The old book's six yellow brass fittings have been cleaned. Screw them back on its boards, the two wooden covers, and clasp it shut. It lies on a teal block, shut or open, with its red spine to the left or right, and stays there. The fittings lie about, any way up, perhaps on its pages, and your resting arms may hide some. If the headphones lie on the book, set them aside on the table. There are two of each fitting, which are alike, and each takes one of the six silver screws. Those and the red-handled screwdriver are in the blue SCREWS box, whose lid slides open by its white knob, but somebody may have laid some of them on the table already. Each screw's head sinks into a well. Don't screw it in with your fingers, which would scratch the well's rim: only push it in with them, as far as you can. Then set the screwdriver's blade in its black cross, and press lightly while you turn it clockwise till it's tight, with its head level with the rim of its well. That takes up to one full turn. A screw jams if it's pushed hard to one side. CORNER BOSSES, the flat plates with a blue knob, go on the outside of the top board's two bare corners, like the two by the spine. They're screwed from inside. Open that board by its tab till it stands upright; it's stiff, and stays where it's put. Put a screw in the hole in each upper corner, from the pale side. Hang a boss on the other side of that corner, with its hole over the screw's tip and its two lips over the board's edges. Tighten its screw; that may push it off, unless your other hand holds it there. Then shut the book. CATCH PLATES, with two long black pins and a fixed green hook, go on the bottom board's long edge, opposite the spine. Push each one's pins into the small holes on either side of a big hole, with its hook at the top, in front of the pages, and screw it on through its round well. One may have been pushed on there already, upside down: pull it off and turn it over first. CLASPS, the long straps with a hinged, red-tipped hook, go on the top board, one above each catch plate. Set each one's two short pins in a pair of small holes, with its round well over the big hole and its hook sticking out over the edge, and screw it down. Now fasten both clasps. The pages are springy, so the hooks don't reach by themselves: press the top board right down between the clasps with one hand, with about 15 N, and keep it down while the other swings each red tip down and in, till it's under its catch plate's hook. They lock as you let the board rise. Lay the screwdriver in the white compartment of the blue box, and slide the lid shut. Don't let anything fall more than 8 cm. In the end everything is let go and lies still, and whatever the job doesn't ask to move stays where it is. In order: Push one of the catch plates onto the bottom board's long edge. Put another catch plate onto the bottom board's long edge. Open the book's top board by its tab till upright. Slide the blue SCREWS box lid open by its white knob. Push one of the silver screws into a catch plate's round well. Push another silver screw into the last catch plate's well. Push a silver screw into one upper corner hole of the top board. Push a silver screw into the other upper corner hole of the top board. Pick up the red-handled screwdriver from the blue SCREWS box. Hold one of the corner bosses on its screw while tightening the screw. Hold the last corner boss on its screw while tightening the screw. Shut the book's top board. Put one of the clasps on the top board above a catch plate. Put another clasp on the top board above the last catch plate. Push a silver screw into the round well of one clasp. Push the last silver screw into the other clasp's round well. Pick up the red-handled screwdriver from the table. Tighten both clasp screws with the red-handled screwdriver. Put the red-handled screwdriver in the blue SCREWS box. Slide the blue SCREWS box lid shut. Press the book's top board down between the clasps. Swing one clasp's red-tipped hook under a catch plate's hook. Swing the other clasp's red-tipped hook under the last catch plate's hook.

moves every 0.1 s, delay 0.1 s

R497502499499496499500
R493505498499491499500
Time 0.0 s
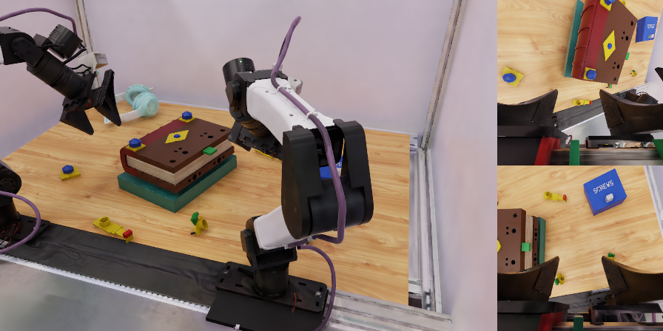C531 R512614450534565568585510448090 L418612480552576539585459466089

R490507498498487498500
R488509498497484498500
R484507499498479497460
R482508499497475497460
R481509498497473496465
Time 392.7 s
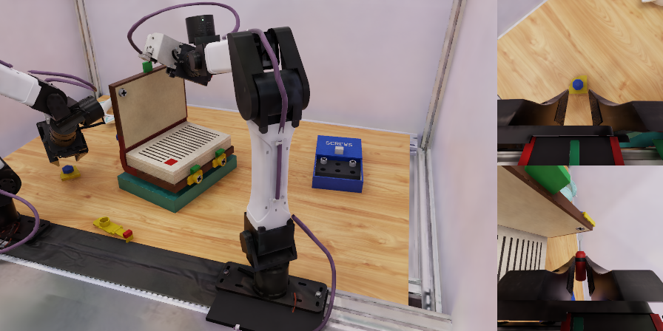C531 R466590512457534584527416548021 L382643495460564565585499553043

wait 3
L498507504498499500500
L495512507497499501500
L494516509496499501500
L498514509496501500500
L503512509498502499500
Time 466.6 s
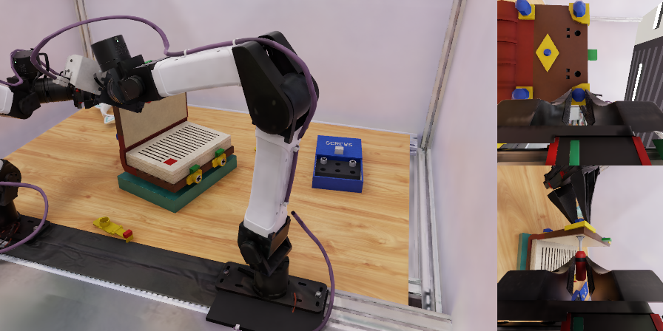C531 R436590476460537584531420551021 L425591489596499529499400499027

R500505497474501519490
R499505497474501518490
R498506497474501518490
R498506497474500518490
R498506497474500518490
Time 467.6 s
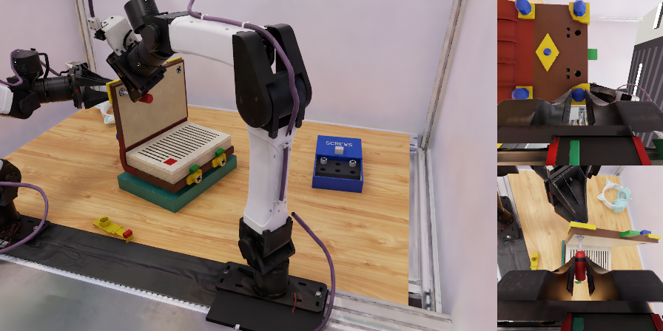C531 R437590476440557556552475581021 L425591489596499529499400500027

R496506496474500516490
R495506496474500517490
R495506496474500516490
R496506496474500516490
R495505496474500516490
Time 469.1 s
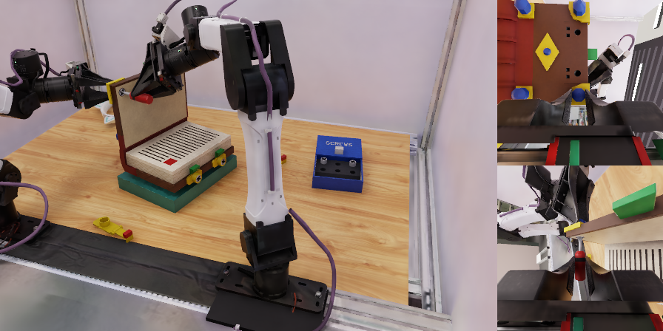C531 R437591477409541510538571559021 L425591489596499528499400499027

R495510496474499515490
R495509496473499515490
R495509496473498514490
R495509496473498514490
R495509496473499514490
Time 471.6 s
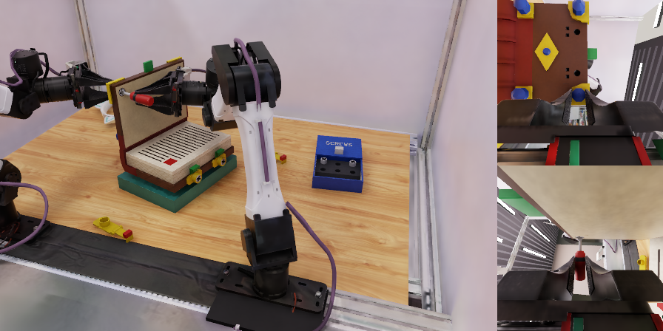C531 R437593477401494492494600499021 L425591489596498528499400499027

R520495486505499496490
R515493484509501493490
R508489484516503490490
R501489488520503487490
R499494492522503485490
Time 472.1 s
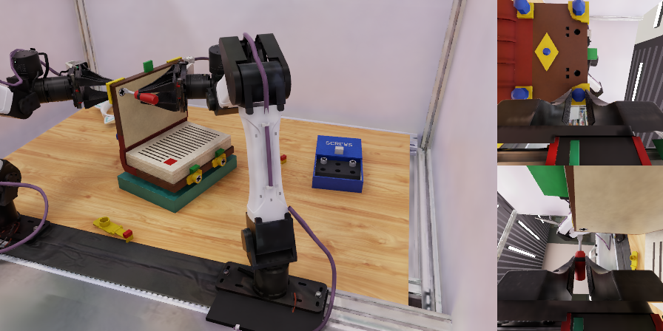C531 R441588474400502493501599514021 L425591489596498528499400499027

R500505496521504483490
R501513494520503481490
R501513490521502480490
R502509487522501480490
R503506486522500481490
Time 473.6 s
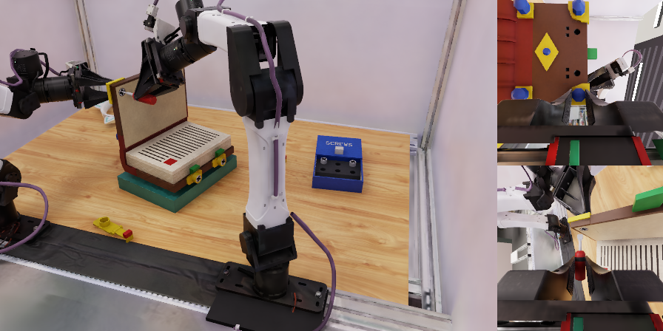C531 R440590473417551522547545576021 L425591489596498528499400499027

R504502499525501484490
R504502501525502484490
R505502501525502484490
R505500503525502485490
R505497504526502485490
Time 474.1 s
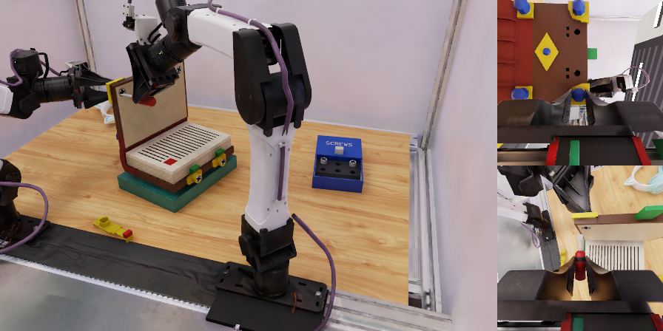C531 R440590472427558536552513584021 L425591489596498528499400499027

R505496505527503486490
R505496505527503486490
R505496506527503486490
R505494508527503486490
R504493508528503486490
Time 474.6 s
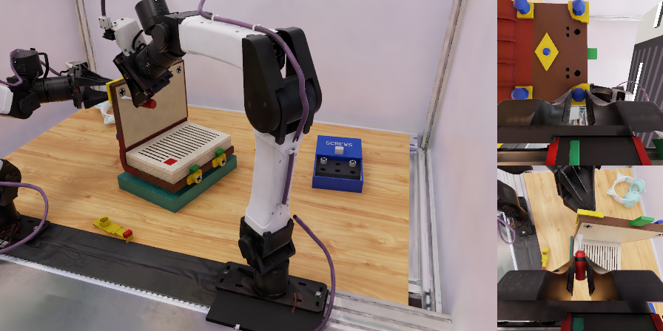C531 R440591470439558554550476583021 L425591489596498528499400499027

R505493508528504486490
R505492507528504487490
R505490508528504487490
R506488508528504488490
R506487508529504488490
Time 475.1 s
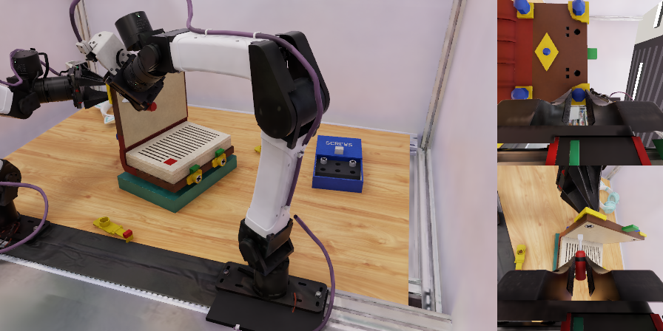C531 R440593470448553568543447574021 L425591489596498528499400499027

R506487507529504488490
R506487507529504488490
R505485507528504488490
R505485506528504489490
R505486506528504489490
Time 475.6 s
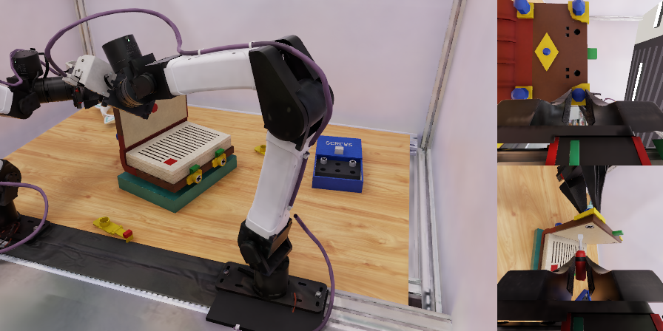C531 R440594471457540581529422555021 L425591489596498528499400499027

R504489505527504489490
R504488505521504492490
R503487504522504493490
R502489503523503492490
R502496502524503489490
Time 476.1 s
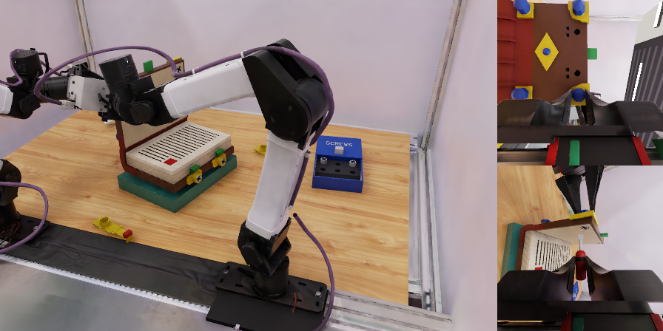C531 R440592472462522590516406529021 L425591489596498528499400499027

R502497501525503487490
R503492502526503488490
R504489501527503490490
R504487501520502495490
R504486499514502499490
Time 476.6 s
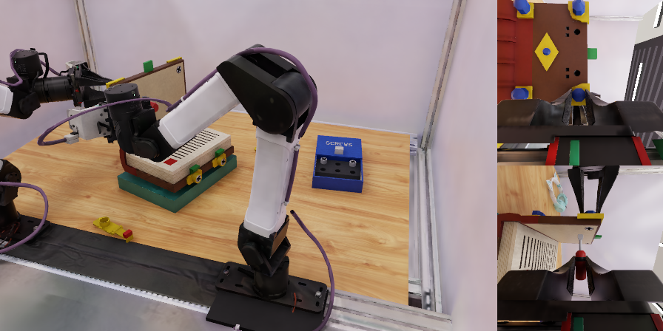C531 R440595472465507593497400507021 L425591489596498528499400499027

R504485498508501503490
R504489498505501504490
R503495498503501502490
R503498498
R503500498
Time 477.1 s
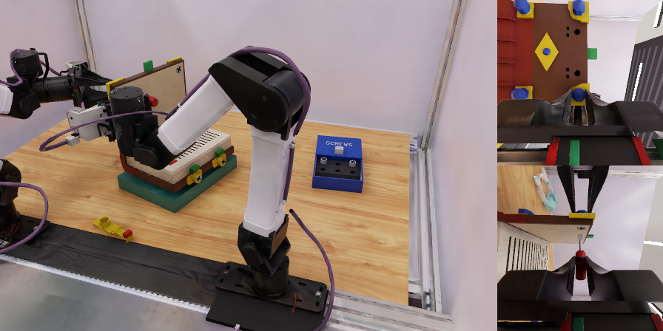C531 R440591472466498594497400497021 L425591489596498528499400499027

R502501498
R501501499
R500500499
hold
hold
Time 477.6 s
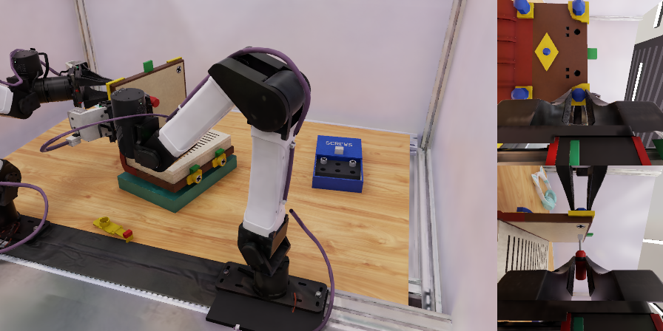C531 R441591472466498594498400497021 L425591489596498528499400499027

R496496501500500502490
R492491503500500504490
R492494504500500503490
R493497506500500502490
R494501506499501501490
R495501506
R495498506
R495496506
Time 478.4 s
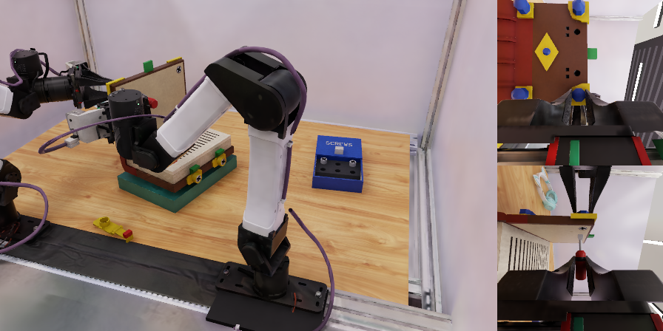C531 R440592472466498594497400497021 L425591489596498528499400499027

R495495506
R495494506
R495494505
R495494505
R495494506
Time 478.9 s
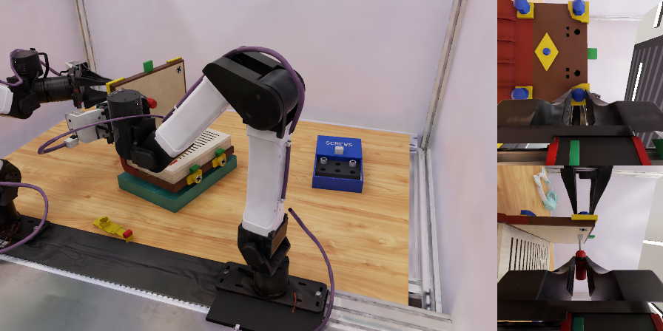C531 R439592473466498594497400497021 L425591489596498528499400499027

R495496505
R497498503
R498500502
R499500502
R498500502
hold
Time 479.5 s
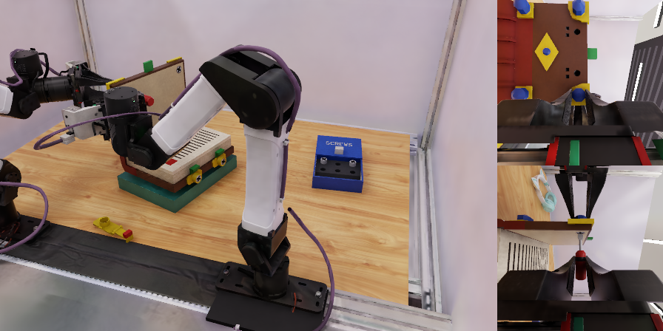C531 R437591473466497594499400497021 L425591489596498528499400499027

hold
hold
hold
hold
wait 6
R501500501
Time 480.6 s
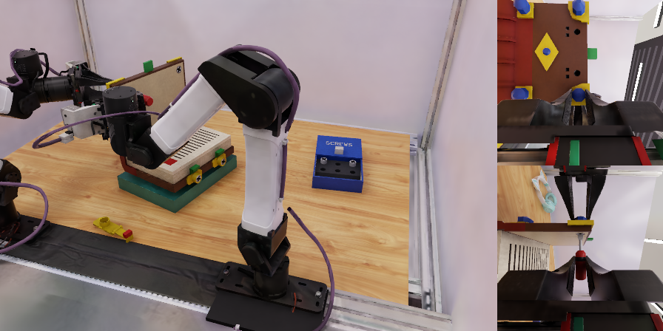C531 R437591474466498594499400497021 L425591489596498528499400499027

hold
hold
hold
hold
hold
R500500501
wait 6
R498500500
R497500500
R496500499
R497499499
R497499498
R497499499
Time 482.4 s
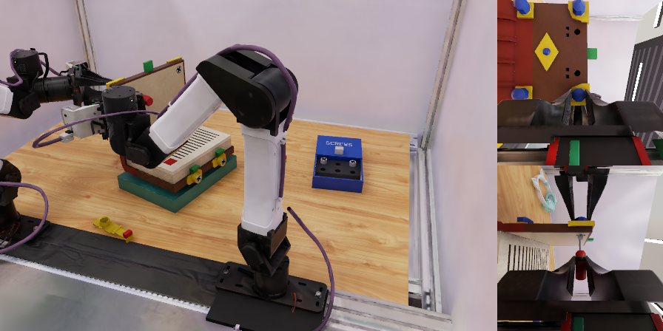C531 R437591475467498594499400497021 L425591489596498528499400499027

R496500499
R497500499
R497500498
R498500498
R498500498
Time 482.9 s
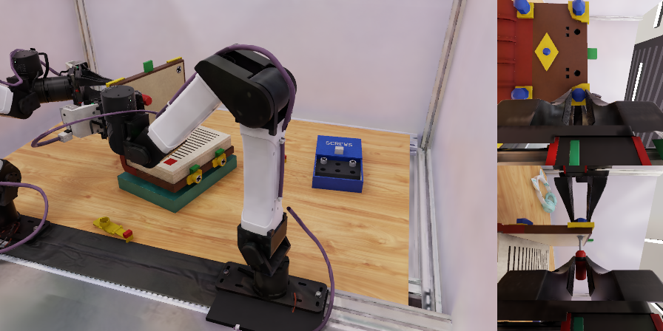C531 R436591475467498594499400497021 L425591489596498528499400499027

R498500498
R498500498
R499500498
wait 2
R502498501493499505490
R503497504486499509490
R503497505481499513490
R501498504478499515490
R501499505477498517490
R501499505476498519490
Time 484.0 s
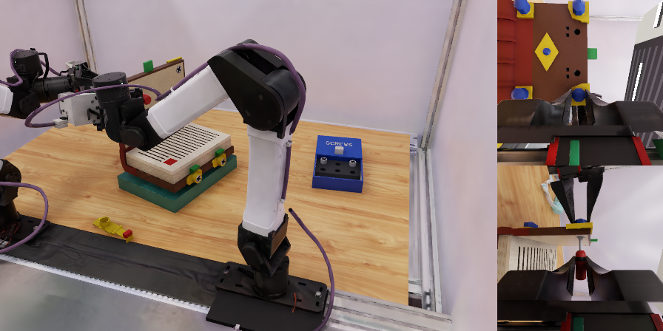C531 R436591475468512594509402516021 L425591489596498528499400499027

R501499505475498520490
R502499504475498520490
R502499503475498521490
R503499502475499521490
R502501502475500521490
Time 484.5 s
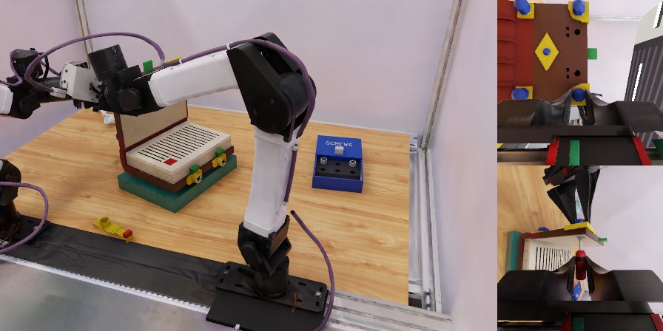C531 R436590476463531587525413542021 L425591489596498528499400499027

R500500500500500500490
R500500500500500500490
R500500500503500499490
R502500502
hold
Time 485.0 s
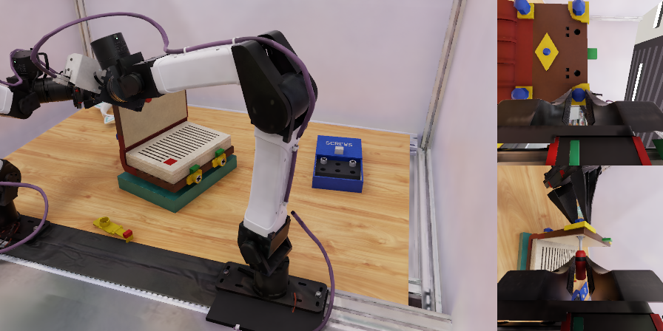C531 R436590476461536585527416548021 L425591489596498528499400499027

R501499500504501498490
R501499501508501496490
R505499499507501496490
R509500498506502497490
R511500497504502499490
R514500495503502499490
R516500493502502499490
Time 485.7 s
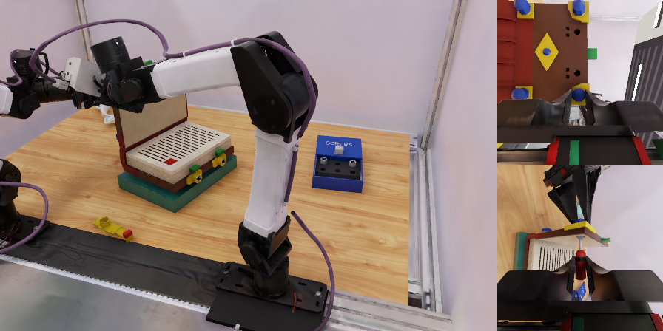C531 R437591476462533586525414544021 L425591489596498528499400499027

R517500492
R515500494
R512501495
R510502496
R509503497
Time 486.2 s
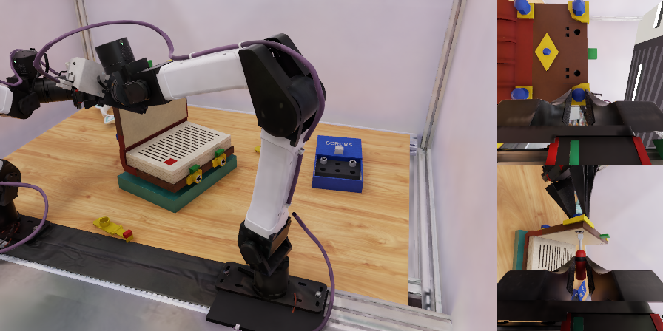C531 R439590474462532587526414543021 L425591489596498528499400499027

R509502497
R509501497
R508500497
R505499498
R502500499
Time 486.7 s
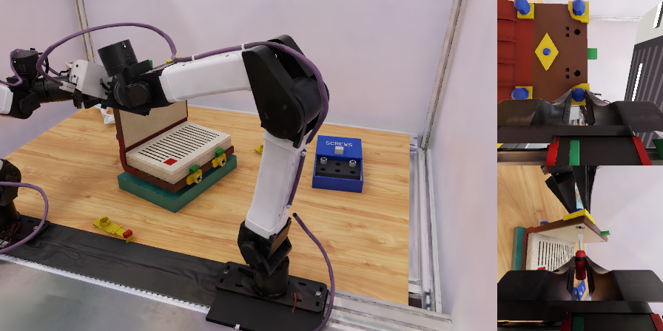C531 R441590474463532588526413542021 L425591489596498528499400499027

hold
R499502500
R499502500
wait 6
R513506500497503505490 L500500500500501500517
R528511500493507509490 L500500500500501500517
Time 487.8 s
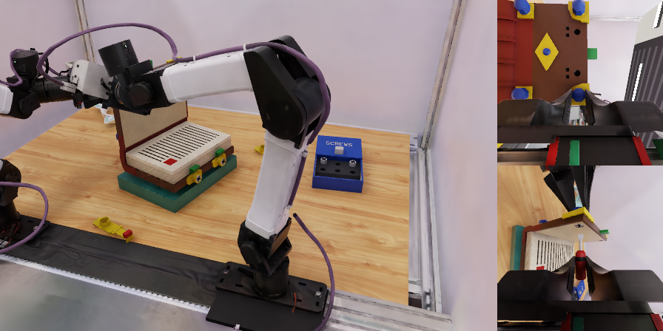C531 R441590474464532588525413542021 L425591489596498528499400499027

R530511500493508511490 L500500500500501500516
R536508501492511516490 L492500504
R538511501491513518490 L483500507500500501500
R530513500492510515490 L483499507
R532517501491511516490 L479497512502498501500
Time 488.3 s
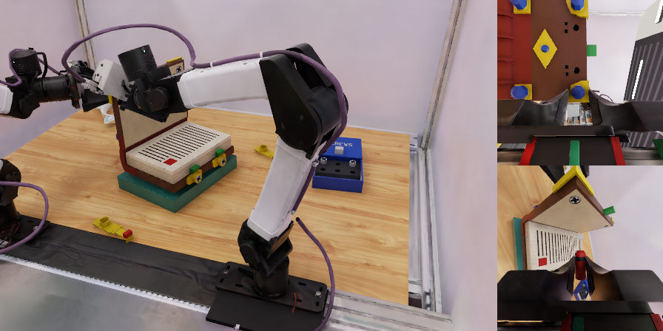C531 R455595473471534589541420544021 L423591487597498523498400498042

R532520501490512518490 L476495519502496500500
R527518501491510515490 L479495521502494500500
R529519502492512518490 L485496522508496503500
R528520503492512520490 L492497520514499507500
R534528504491514522490 L493497524519500509460
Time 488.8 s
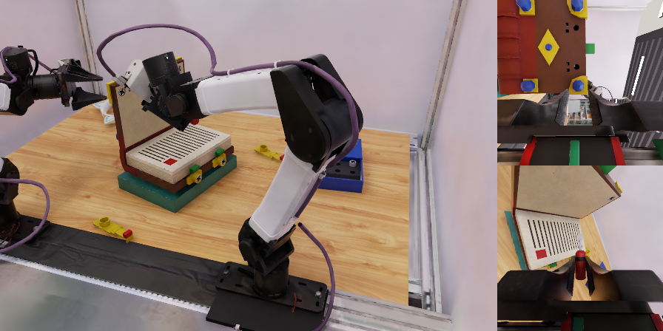C531 R465602473477538590557431543021 L418590489598498519499400495042

R535528506491515523490 L493502525520500510460
R522519505494511520490 L493507522514498508470
R518519505494510520490 L492510522513498509500
R518520506495510521490 L492510521514498509500
R518518506495509518490 L492508521513497508500
